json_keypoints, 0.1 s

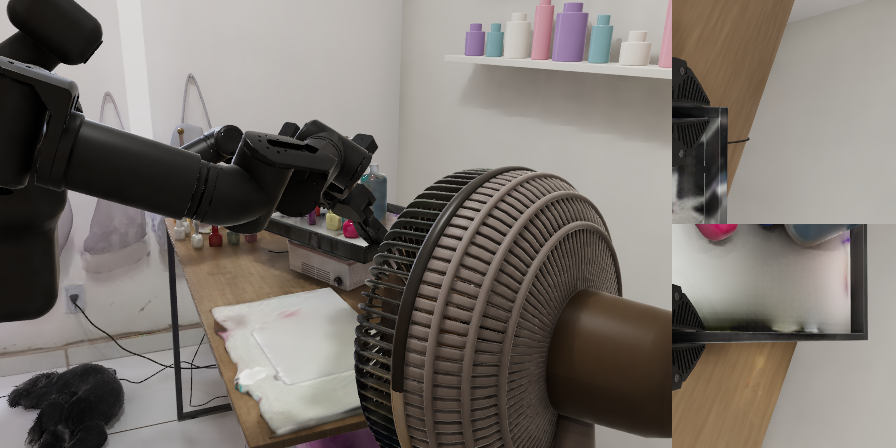R 647 75 144, 60 24 -76, 37 -93 0, 10. L 692 512 148, 76 31 -58, 38 -93 0, 10. Camera 75 -987 569, 39 87 -30, 91 -40 0
{"right": {"points": [575.5, 46.6, 235.6, 641.9, 89.0, 143.8, 653.0, 61.3, 143.8]}, "left": {"points": [601.7, 475.5, 217.1, 698.1, 498.5, 147.8, 686.8, 526.3, 147.8]}}

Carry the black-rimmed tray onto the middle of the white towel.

{"right": {"points": [567.1, 37.3, 238.8, 634.9, 74.9, 146.6, 642.2, 56.3, 146.6]}, "left": {"points": [597.5, 466.8, 219.8, 691.7, 493.0, 149.5, 684.3, 511.6, 149.5]}}
